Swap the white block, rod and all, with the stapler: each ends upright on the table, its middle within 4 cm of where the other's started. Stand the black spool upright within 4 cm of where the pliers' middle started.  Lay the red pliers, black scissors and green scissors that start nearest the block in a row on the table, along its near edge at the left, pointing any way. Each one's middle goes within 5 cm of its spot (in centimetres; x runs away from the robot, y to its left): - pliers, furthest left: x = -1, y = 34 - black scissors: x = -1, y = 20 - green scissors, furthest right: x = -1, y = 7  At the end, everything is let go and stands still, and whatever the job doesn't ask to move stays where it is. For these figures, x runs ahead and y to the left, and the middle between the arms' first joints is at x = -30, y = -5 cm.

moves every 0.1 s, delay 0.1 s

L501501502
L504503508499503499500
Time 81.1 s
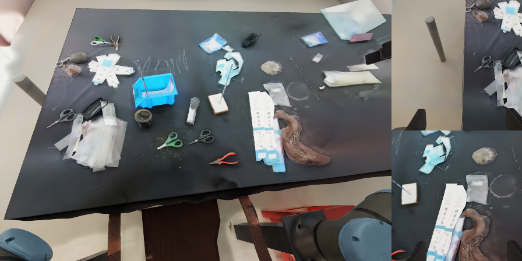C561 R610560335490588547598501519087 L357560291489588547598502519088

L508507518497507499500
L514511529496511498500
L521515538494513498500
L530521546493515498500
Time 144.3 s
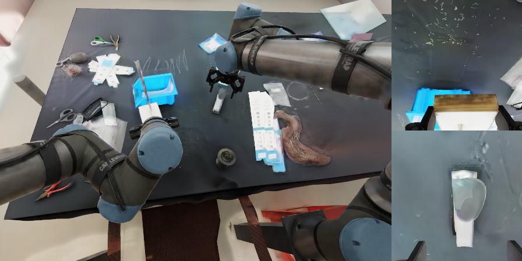C561 R538645374494598480595500469087 L474631327478578559406500465069

R501483502
R501483501
R501484501
R500489501
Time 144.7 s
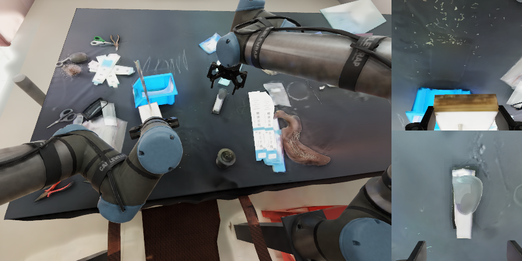C561 R539639374494598480595500469087 L474631327478578559406500465069

R500494501
hold
hold
L508500507500501500490
L528502524500504500490
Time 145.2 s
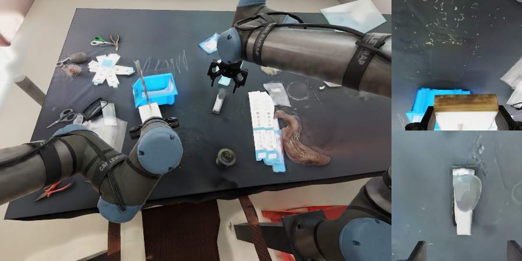C561 R539637374494598480595500469087 L475631327478578559406500465069

L555505543500508500490
L574510556500511500490
L580515556500512500490
L572516548500510501490
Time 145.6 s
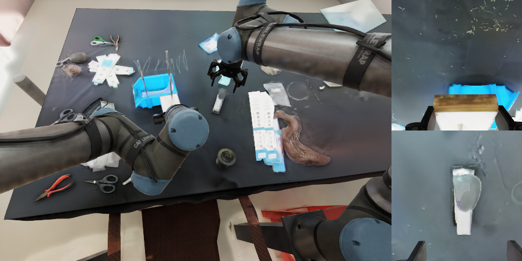C561 R539637374494598480595500469087 L494633342484578561403501474069

L549514530500507501490
L523507514500503500490
L505503503
hold
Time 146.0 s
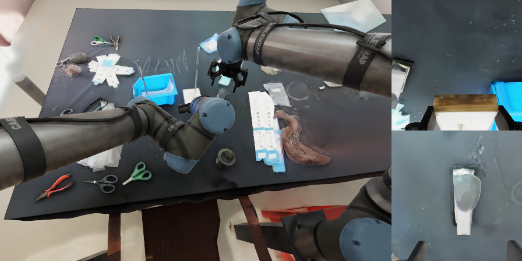C561 R539637374494598480595500469087 L510637353489578562402500482069

hold
hold
L500505500
L500511500
L499516500
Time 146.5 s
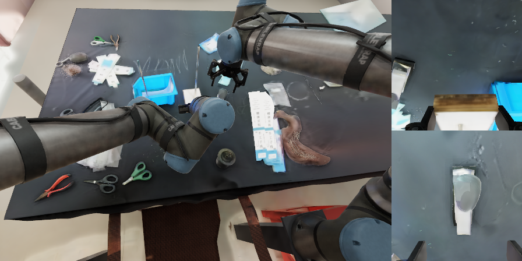C561 R539637374494598480595500469087 L510638353489578562402500482069

L499517500
L499516500
L500516500
L499517499
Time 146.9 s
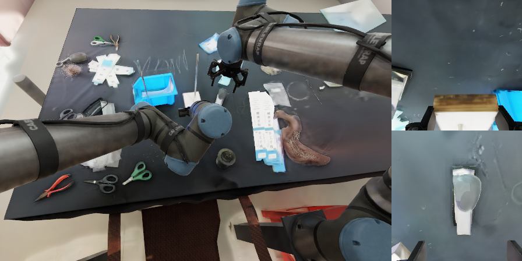C561 R539637374494598480595500469087 L510643353489578562402501482069

L499517499
L499517499
L500516500
L500517500
